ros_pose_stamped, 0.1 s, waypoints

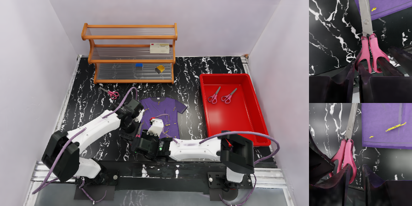R 154 105 75, 66 32 -68, 0 -91 -42, 21. L 160 158 79, 5 -13 -99, -32 -94 10, 6. Camera -142 32 947, 51 2 -86, 2 -100 -1
right_pose: {position: {x: 0.1540, y: 0.1048, z: 0.0750}, orientation: {x: -0.914, y: 0.074, z: -0.345, w: 0.203}}
right_gripper: {position: 0.0206}
left_pose: {position: {x: 0.1603, y: 0.1579, z: 0.0786}, orientation: {x: 0.985, y: -0.158, z: 0.036, w: 0.058}}
left_gripper: {position: 0.0064}

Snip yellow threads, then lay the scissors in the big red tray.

right_pose: {position: {x: 0.1545, y: 0.1049, z: 0.0742}, orientation: {x: -0.914, y: 0.074, z: -0.345, w: 0.203}}
left_pose: {position: {x: 0.1597, y: 0.1579, z: 0.0787}, orientation: {x: 0.986, y: -0.152, z: 0.037, w: 0.056}}
left_gripper: {position: 0.0000}
